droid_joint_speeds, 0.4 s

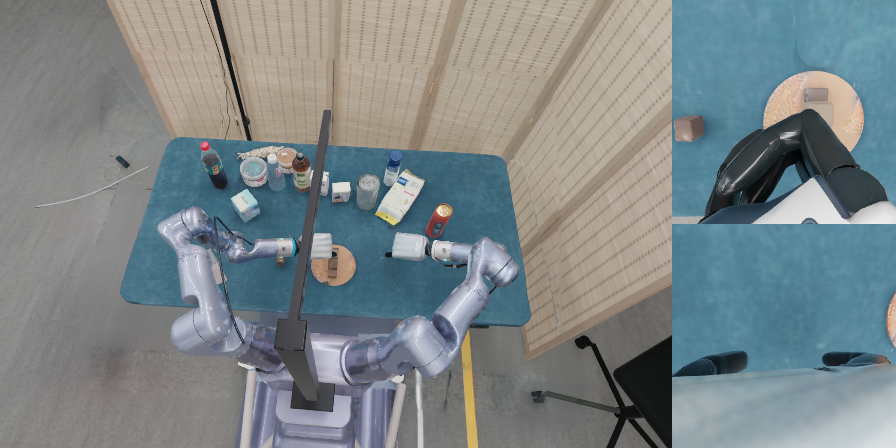R joints 53 -72 -19 -52 -127 78 10, 369 -230 107, 0 0 -100, 5 100 0, 63, tips -13 88 124, -24 140 140, -27 79 87, -39 82 70, -56 79 65. L joints -68 -83 6 -85 96 46 32, 368 40 88, 19 0 -98, 2 -100 0, 37, tips 9 95 115, 28 129 139, 30 80 88, 41 82 68, 57 79 64. Camera -170 -46 1295, 47 3 -88, 10 -100 2

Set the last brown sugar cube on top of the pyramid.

[0.00, 0.00, 0.00, 0.00, 0.00, 0.00, 0.00, 0.34, 0.000, 0.000, 0.000, 0.000, 0.000, 0.000, 0.000, 0.000, 0.000, 0.000, 0.000, 0.000, 0.000, 0.000, 0.000, 0.11, 0.05, 0.29, 0.33, 0.41, 0.35, -0.58, 0.66, 0.000, 0.000, 0.000, 0.000, 0.000, 0.000, 0.000, 0.000, 0.000, 0.000, 0.000, 0.000, 0.000, 0.000, 0.000]
